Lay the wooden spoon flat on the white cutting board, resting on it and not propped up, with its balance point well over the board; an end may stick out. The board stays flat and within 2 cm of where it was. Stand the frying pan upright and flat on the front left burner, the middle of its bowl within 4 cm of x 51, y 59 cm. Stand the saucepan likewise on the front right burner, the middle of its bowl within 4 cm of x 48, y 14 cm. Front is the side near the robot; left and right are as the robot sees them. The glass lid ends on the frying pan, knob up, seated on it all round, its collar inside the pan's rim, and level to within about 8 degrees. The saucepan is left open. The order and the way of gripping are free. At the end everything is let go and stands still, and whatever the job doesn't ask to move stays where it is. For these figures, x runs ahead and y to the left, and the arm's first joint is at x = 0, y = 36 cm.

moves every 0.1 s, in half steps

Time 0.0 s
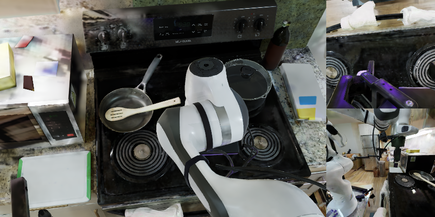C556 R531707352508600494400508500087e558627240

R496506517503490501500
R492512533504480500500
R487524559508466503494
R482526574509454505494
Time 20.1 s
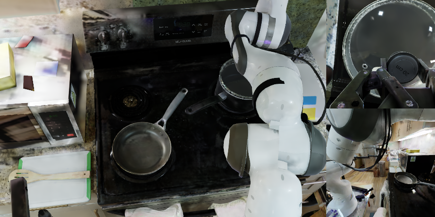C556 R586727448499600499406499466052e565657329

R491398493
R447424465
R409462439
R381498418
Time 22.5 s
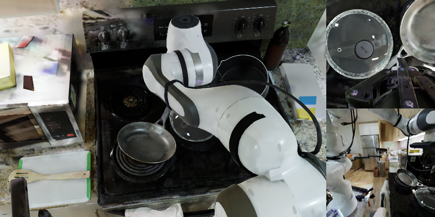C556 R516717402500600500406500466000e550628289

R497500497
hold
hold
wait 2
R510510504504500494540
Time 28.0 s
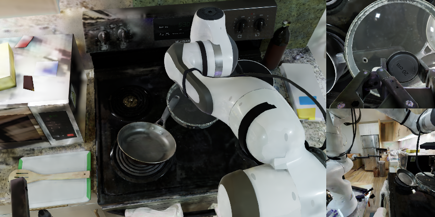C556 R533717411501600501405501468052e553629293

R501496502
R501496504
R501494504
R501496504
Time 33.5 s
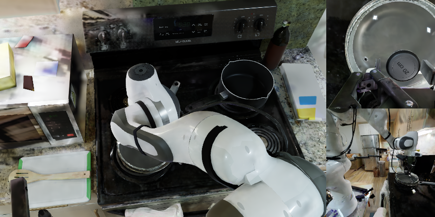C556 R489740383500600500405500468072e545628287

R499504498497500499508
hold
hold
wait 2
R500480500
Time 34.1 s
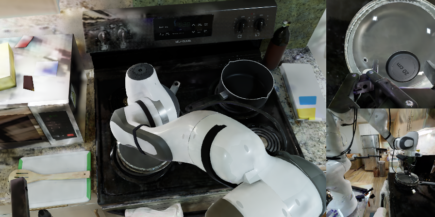C556 R489740383501600500405501467076e545628287

R500462500
R518442512
R533438523500502500500
R568464553499506503492
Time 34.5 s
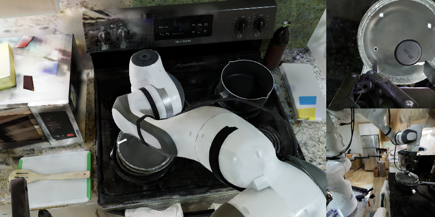C556 R494730388501600501405501469075e547627286

R586490569498508501492
R597506582498506501488
R589502583498506501495
R589496579498506501490
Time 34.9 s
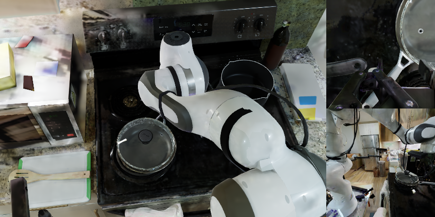C556 R515730404500600500403500475062e549630294

R593496577498506501495
R591500578499506503489
R589498579499506503495
R589498579498506501490
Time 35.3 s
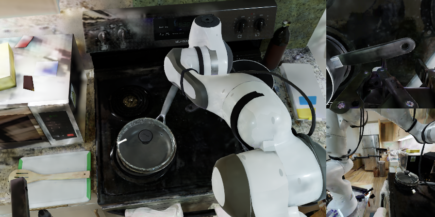C556 R535730421500600500402500480051e552635305

R588498581496506501495
R588498581497506503489
R587496579499506503494
R573496566498506501491
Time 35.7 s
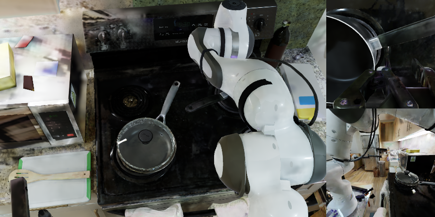C556 R555730437499600500401499485040e556644318

R558496554
R540496540499502503500
R531498529
R513498510
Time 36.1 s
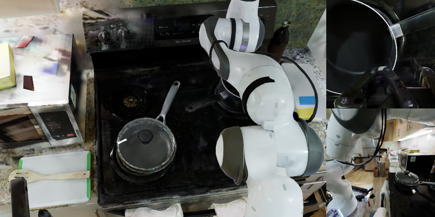C556 R563730445499600499401499487037e559651325

hold
R497498499
hold
hold
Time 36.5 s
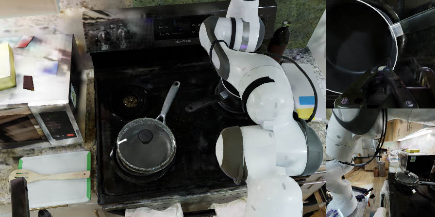C556 R563730445499600499401499487037e559652326

hold
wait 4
R498520501500502500500
R498542501
R499566503
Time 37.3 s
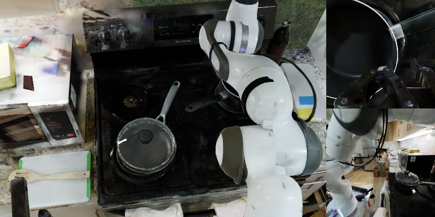C556 R563735445498600499401498488037e559653326

R499574503
R499556503
R499538503
R499514503502502499463
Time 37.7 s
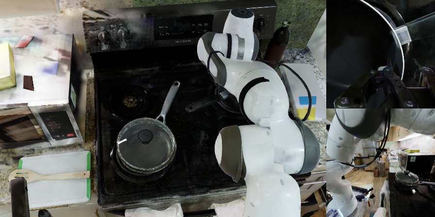C556 R563746445498600499401498488035e559654328

R498504501502502499463
R500500500500500500466
R500500500500500500476
R500500500500500500486
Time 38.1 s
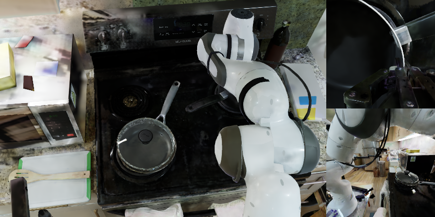C556 R563746445498600499401498488006e559654327

R500500500500500500493
R500500500500500500494
R500482494500500500494
R501464487
R508446454
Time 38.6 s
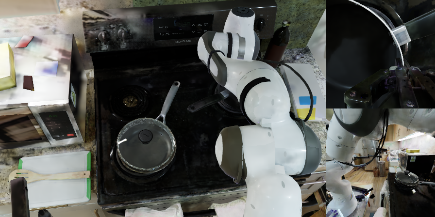C556 R563742443498600499401498488005e559651324

R514444426
R521464391
R522488377
R521502369
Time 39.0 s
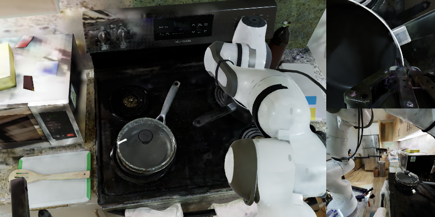C556 R566737421498600498401498488005e560636307

R523496373
R523490375
R523492375
R519508396
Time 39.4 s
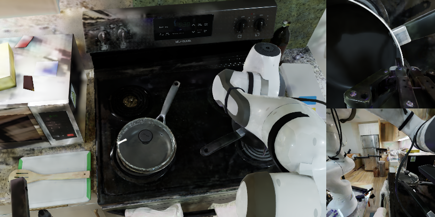C556 R570737395498600498401498488005e560627286

R515518419
R509532462
R504538490
R503524507
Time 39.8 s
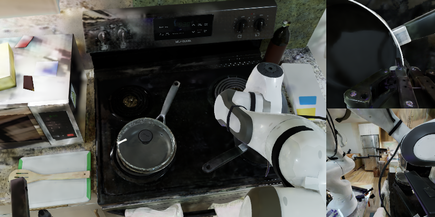C556 R572745387498600499401498488005e560625280

R502514506
hold
hold
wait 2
R500502500500500500523
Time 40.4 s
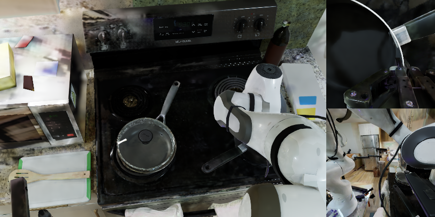C556 R572745387498600499401498488005e560625281

R500500500500500500523
R501500502500500500521
R501498502500500500512
hold
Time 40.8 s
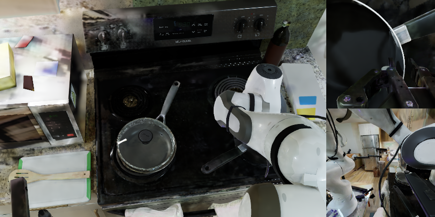C556 R572745387498600499401498488027e560625281

hold
hold
R500478500
R500456500
R501426497
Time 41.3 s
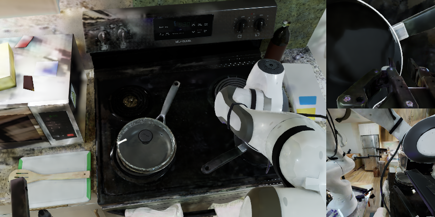C556 R572739388498600499401498488027e560625279

R502414495
R503432497
R501454497
R502484499
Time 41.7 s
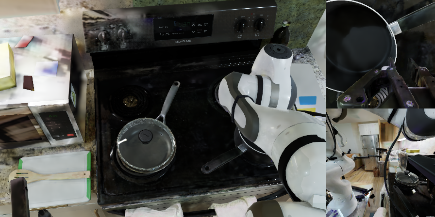C556 R572727388498600499401498488027e559624274

R501494497
hold
hold
hold
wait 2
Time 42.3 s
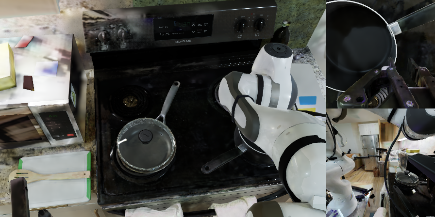C556 R572727387498600499401498488027e559624273

hold
hold
hold
hold
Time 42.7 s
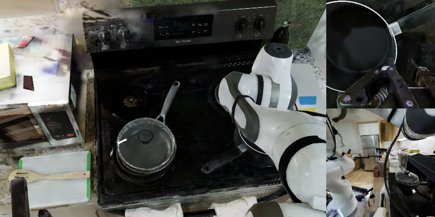C556 R572727387498600499401498488027e559624273

hold
hold
hold
hold
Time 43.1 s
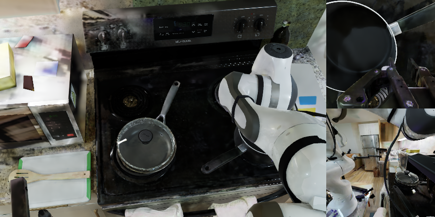C556 R572727387498600499401498488027e559624273

hold
hold
hold
hold
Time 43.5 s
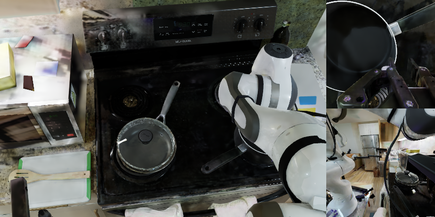C556 R572727387498600499401498488027e559624273

done
